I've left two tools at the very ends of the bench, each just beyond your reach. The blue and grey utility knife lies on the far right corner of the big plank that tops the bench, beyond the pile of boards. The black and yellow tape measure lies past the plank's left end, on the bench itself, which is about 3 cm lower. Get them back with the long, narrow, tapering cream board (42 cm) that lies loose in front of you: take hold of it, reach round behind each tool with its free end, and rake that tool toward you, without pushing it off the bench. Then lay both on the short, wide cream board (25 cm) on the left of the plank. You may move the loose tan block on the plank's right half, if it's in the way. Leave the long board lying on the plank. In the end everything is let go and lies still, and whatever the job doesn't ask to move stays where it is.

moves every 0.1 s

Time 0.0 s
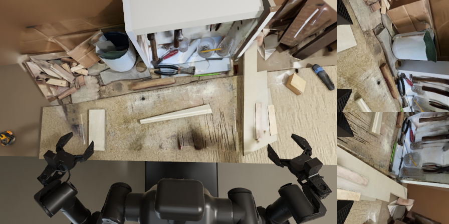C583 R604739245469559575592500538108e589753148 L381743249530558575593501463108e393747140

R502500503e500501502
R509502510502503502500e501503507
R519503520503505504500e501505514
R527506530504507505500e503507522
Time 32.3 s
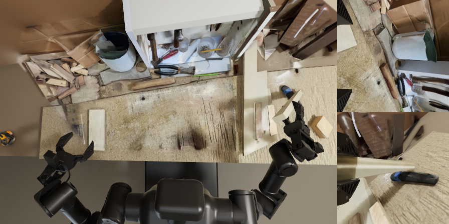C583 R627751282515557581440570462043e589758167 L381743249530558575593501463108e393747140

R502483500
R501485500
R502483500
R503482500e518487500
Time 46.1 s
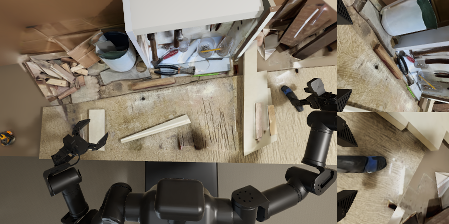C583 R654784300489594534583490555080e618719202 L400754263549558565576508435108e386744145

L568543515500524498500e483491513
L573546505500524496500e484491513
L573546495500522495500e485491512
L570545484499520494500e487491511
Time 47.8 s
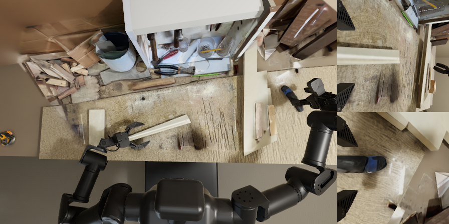C583 R654784300489594534583490555080e618719202 L452787251584547528532500405093e376737154

L499515501500500500487
L499515501
L499515500
L499512500
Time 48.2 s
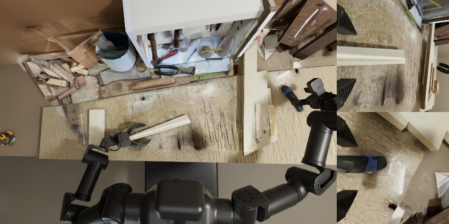C583 R654784300489594534583490555080e618719202 L451794251584547528532500405080e377740155

L499509500
L500508501
L500505500500501500460
L500502500500501500460
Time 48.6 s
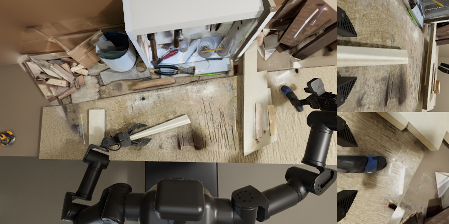C583 R654784300489594534583490555080e618719202 L451796251584547528532500405064e377741156

L500500501501500500460
L500501500500500500460
L500502500500500500460
L500502500499500500465
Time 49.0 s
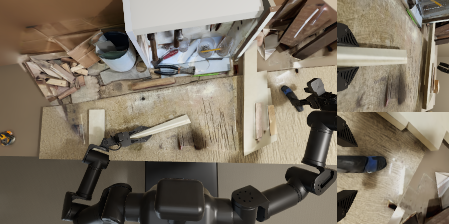C583 R654784300489594534583490555080e618719202 L451796251584546528531500405036e378741156

L500502500499500500465
L499502499500500500465
L499496499
L499490499
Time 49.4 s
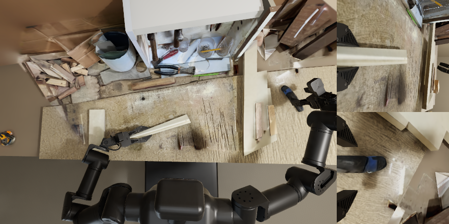C583 R654784300489594534583490555080e618719202 L451796251584547528532500405036e377741156

L500484500
L501480501
L502480501
L502480501
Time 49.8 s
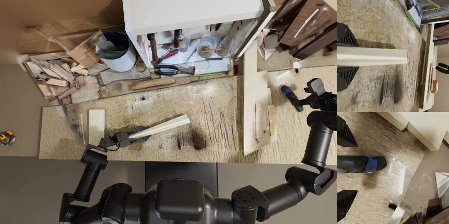C583 R654784300489594534583490555080e618719202 L451790251584547528532499405036e376738155

L502480501
L501480500
L501486500
L502492500
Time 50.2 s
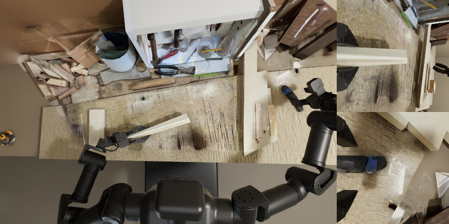C583 R654784300489594534583490555080e618719202 L451786251584547528532500405036e375737154

L502496500
L502496500
L502496500
L502496500
L502496500
L501497500
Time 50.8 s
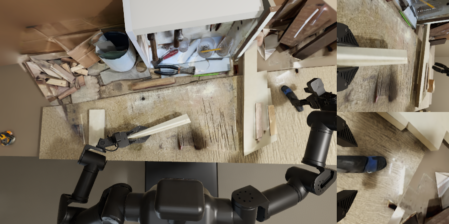C583 R654784300489594534583490555080e618719202 L451785251584547528532500405036e375736154

hold
hold
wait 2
L497497504500496498490e502500495
L484489515501484492490e509500481
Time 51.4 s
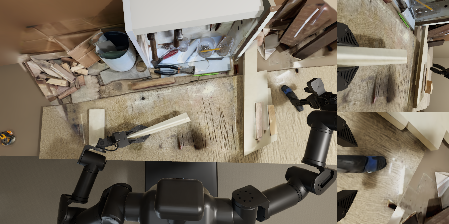C583 R654784300489594534583490555080e618719202 L450783252584544533536499407036e377736151

L460481528502468486490e520499462
L423479531501454483490e529493448
L382482521500444483490e536484440
L346488498499438488490e541474438
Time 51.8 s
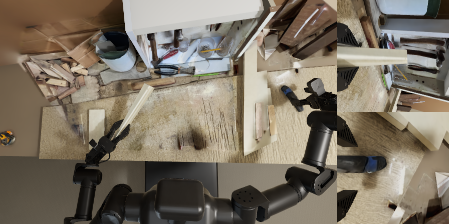C583 R654784300489594534583490555080e618719202 L423774264560526576580488441036e386734135

L329493466497437493490e544466443
L397497468497464498490e526477468
L409495456497469500490e523477475
L402487446499466501490e525475476
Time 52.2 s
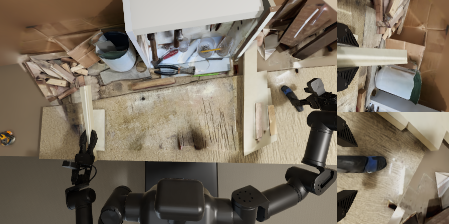C583 R654784300489594534583490555080e618719202 L366770250497526597598480509036e399723118

L415491446497471502490e522477480
L468496476498489501490e509489492
L495498495
hold
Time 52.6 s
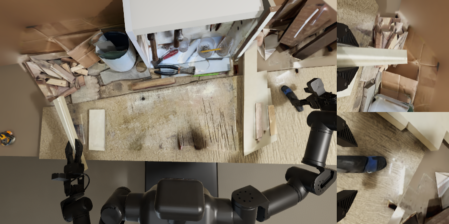C583 R654784300489594534583490555080e618719202 L351768240480527594595481526036e404718113

hold
hold
L494500501501498500490e499503501
L479497505503494499490e495509506
L459494511506489498490e489518512
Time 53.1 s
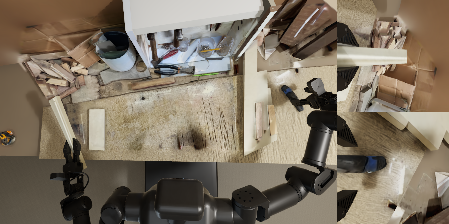C583 R654784300489594534583490555080e618719202 L345768241474525593593479531036e402720115

L439489515509484497490e483526519
L421484516512478495490e478531527
L406480515514474492490e475533534
L397477512516471489490e472534542
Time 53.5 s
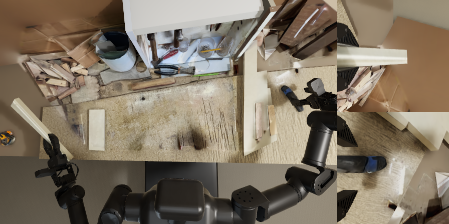C583 R654784300489594534583490555080e618719202 L312762247447515583575463555036e394732126

L392473506517469487490e470531549
L392473498519468484490e470526555
L396474491521467480490e470520560
L405478486523468476490e470512562
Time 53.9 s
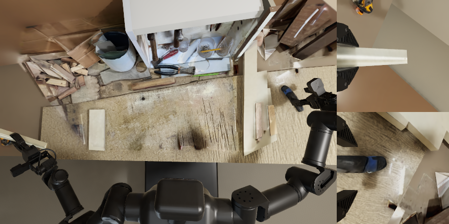C583 R654784300489594534583490555080e618719202 L270755245418517554530431566036e382740148

L418481484525471473490e471502562
L433486484525474471490e473494559
L449490487525478470490e476487555
L465491494526482469490e479481548
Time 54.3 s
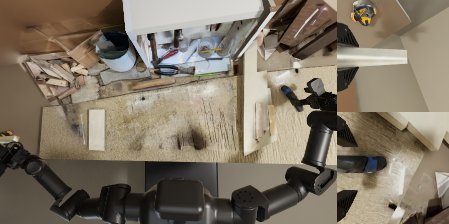C583 R654784300489594534583490555080e618719202 L245752239415541533473412540036e372738170

L479492499526486470490e482476541
L489490504525491473490e485475533
L497490507522494476490e488476525
L501489509518496481490e491479519
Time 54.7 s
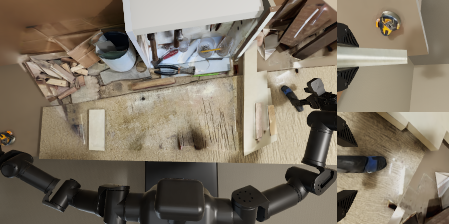C583 R654784300489594534583490555080e618719202 L242750241431560540437423507036e366729183

L502489509514498487490e493483513
L502492506509500492490e496490507
L500495502503500497490e498495503
L499496501
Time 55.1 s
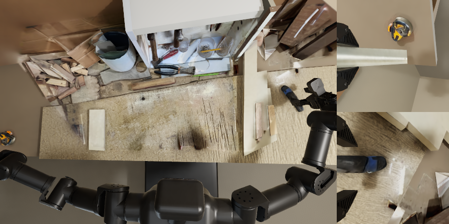C583 R654784300489594534583490555080e618719202 L243748243437563545429429499036e365725186

L500497501
L500498501
L500498501
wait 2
L498505499
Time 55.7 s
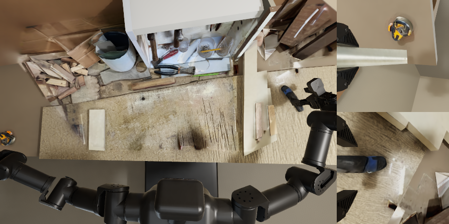C583 R654784300489594534583490555080e618719202 L243747243437563545430429499036e365725186

L497511498
L497516496
L498516497
L497515497
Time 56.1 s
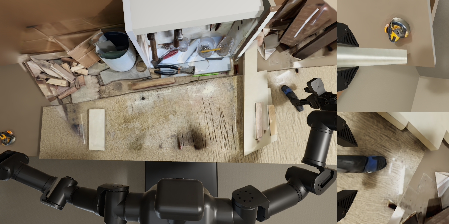C583 R654784300489594534583490555080e618719202 L242753242436562545430429499036e365726186

L497515497500500501490
L498513497
L500513498
L499512499
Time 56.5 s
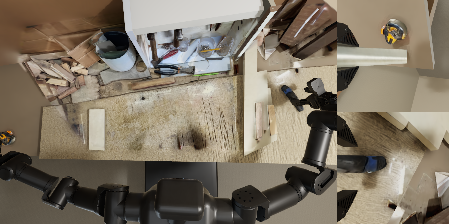C583 R654784300489594534583490555080e618719202 L241757241436562545430428499036e366728185

L506510500
L512506501
L515503501
L515502500
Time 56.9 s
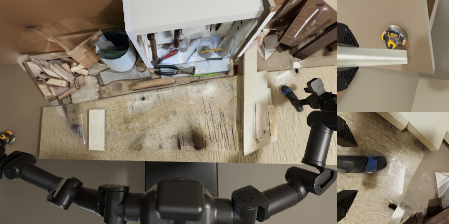C583 R654784300489594534583490555080e618719202 L244760241436562545430428499036e368732183

L515503500
L509502500
L510502500
L514502500
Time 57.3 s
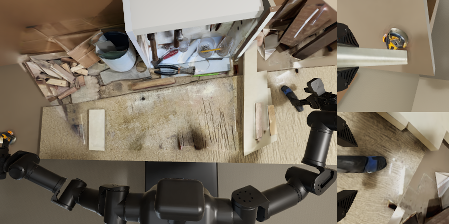C583 R654784300489594534583490555080e618719202 L249760241435561545431428499036e371738181

L516502500
L516502501
L516503500
L516503501
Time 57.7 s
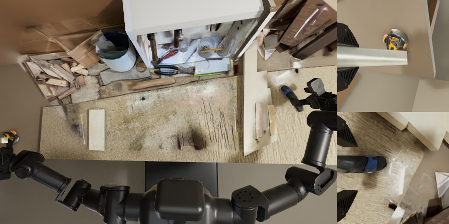C583 R654784300489594534583490555080e618719202 L255760241435561545431428499036e374742179

L516503500
L514503500
L514503500
L515503500
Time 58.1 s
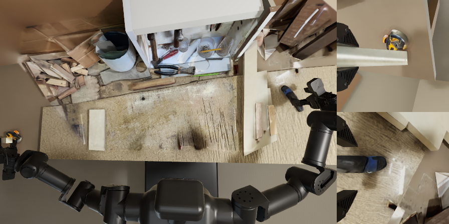C583 R654784300489594534583490555080e618719202 L260760241435561545431428499036e377746177

L516503501
L517503501
L517504501
L517504501
